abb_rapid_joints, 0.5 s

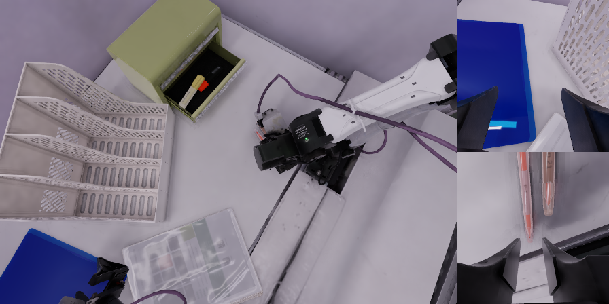R joints 49 69 32 -51 13 74, 105 -191 33, 19 -11 -98, -42 -91 2, 31. L joints 4 86 12 63 2 -7, 359 320 96, 98 2 -19, 5 -99 12, 87. Camera 150 21 736, 14 -21 -97, -85 -53 -1
T_ROB_R: MoveAbsJ [48.6,68.5,31.8,-50.9,12.7,73.7], vmax, fine, tool0;
T_ROB_R: g_MoveTo 30.9;
T_ROB_L: MoveAbsJ [3.7,85.7,11.8,63.1,2.3,-6.7], vmax, fine, tool0;
T_ROB_L: g_MoveTo 86.8;

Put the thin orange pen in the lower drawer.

T_ROB_R: MoveAbsJ [46.9,71.7,29.1,-43.9,13.0,71.6], vmax, fine, tool0;
T_ROB_R: g_MoveTo 29.7;
